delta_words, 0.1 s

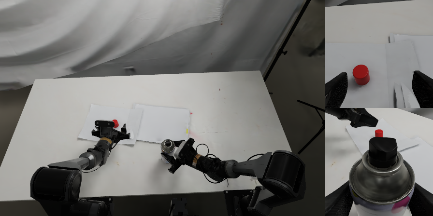R 21 810 307, -76 41 51, 57 3 82, 61. L -222 828 427, 9 53 84, 99 -1 -10, 75. Camera 943, -1 84 54, 100 1 0

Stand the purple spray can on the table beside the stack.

R left 2 down 15 near 1 tipaway 2 ccw 1 tipright 1 close 41 L left 18 down 20 near 1 tipnear 2 ccw 3 close 1
